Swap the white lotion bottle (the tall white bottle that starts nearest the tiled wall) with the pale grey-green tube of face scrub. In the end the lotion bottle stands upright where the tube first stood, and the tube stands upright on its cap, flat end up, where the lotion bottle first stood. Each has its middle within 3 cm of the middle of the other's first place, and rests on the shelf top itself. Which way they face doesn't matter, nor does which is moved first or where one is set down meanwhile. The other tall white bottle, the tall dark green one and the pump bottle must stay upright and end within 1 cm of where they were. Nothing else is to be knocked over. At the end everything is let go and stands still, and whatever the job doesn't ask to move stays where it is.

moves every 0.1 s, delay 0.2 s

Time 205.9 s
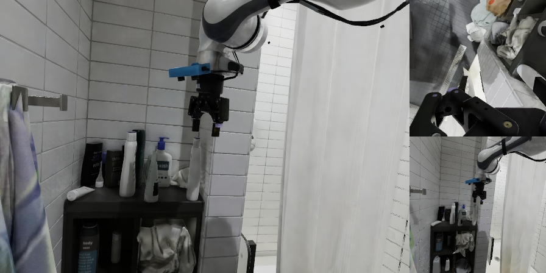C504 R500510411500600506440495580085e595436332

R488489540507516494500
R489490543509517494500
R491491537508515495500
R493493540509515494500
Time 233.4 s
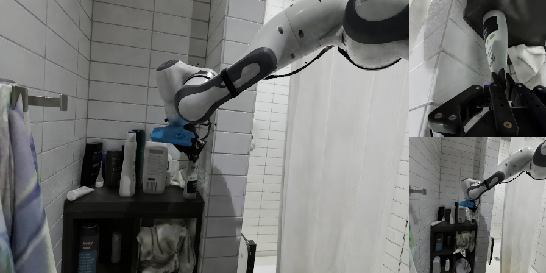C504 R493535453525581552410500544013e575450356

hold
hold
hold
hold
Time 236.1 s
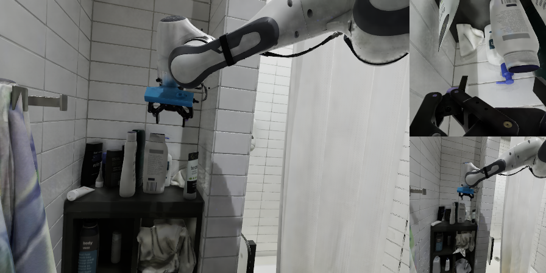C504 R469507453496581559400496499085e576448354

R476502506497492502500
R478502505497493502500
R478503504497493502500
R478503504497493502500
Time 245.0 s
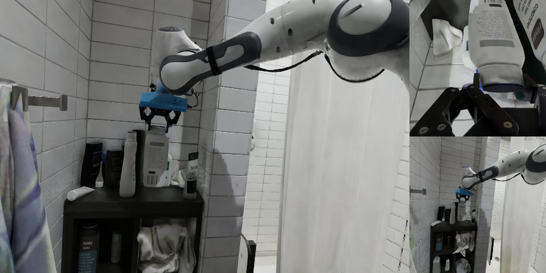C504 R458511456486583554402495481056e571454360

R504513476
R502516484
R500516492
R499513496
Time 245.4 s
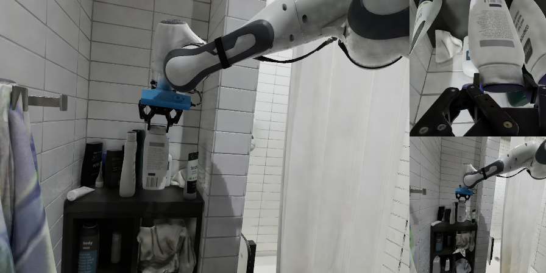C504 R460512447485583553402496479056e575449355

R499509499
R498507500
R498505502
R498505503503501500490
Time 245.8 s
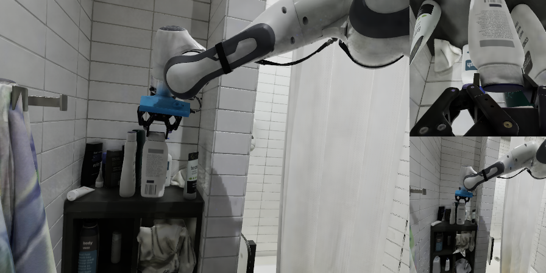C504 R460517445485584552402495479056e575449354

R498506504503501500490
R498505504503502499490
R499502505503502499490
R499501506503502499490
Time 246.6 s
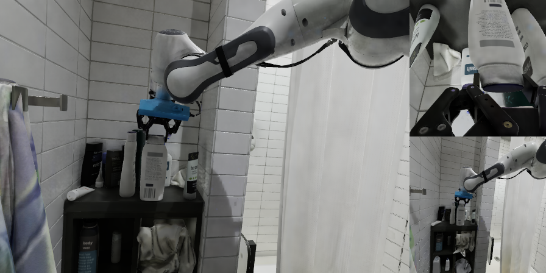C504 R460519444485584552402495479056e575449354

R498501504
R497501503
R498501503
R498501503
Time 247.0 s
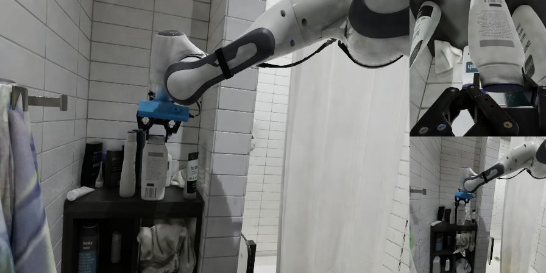C504 R460519444486583554402496480056e575449354

R498501503
R498501502
R498501501
hold
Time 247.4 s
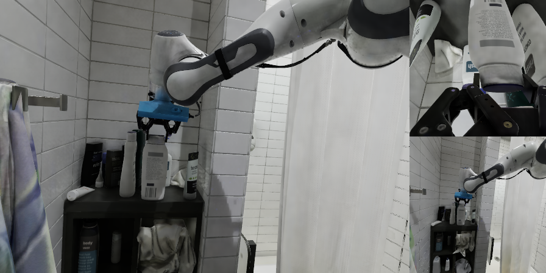C504 R460519445486583554402496480056e574449354

hold
hold
hold
hold
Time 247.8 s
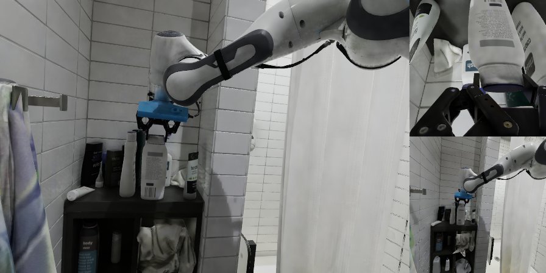C504 R460519445485583554402496480056e574449354

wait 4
R500501498499500500530
R500501499499500500530
R500501499499500500530
R500500499499500500521
R501499500500500500512
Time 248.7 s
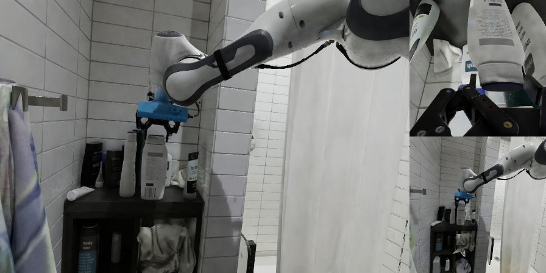C504 R459519445485583554402496480068e574450354

R501498500
hold
hold
hold
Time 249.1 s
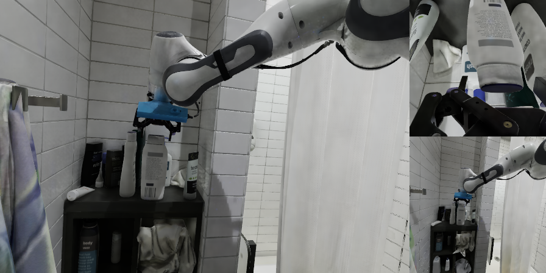C504 R459519445485583554402496480085e574450354

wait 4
R502491497
R503482496499500500500
R503465490498500499500
R504450484497500499500
R499446475497500499500
R495449469497500499500
R492463468497500498500
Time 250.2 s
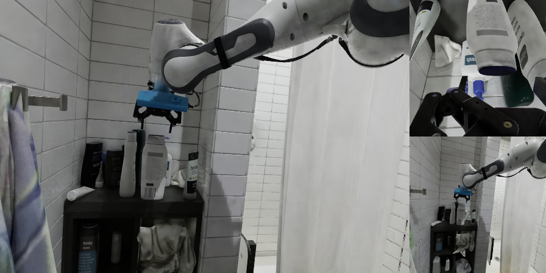C504 R459510444485584553402495481085e575448353

R490476471497500498500
R493489482
R496497492
R499501498
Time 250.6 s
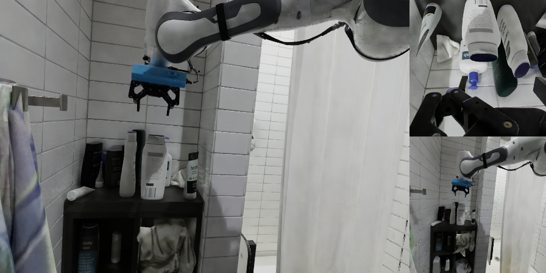C504 R457498434486585551402496481085e575446349

hold
hold
hold
hold
hold
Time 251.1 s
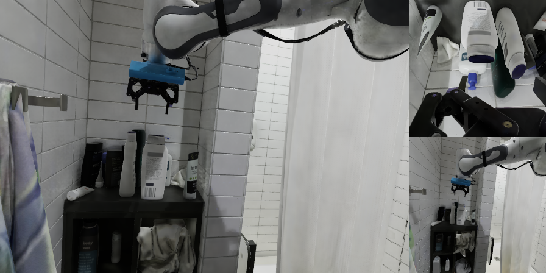C504 R457497433487585551402496481085e575446349

hold
hold
hold
hold
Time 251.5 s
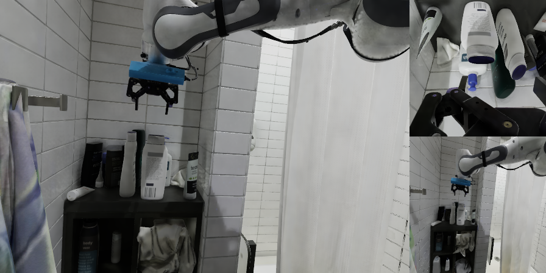C504 R457497433487585550402496481085e575447349

hold
hold
hold
hold
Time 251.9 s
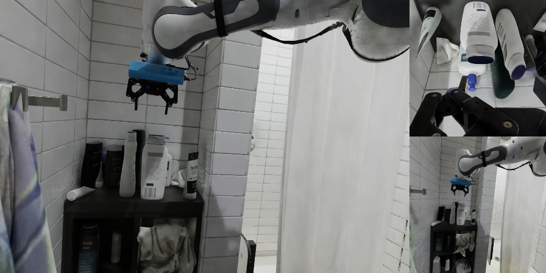C504 R456497433487586550402496481085e574447349

hold
hold
hold
hold
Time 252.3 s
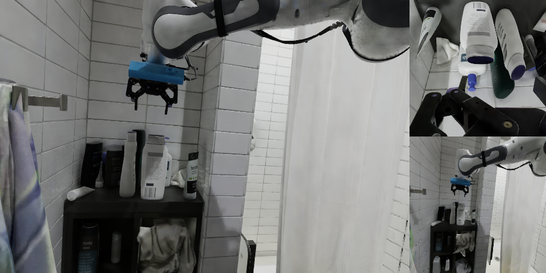C504 R456497433487586550402496481085e574447349

hold
hold
hold
hold
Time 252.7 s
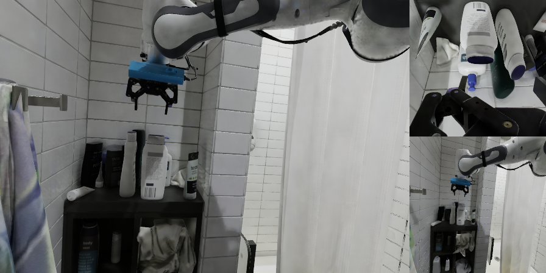C504 R456497433487586550402496481085e574447349

done
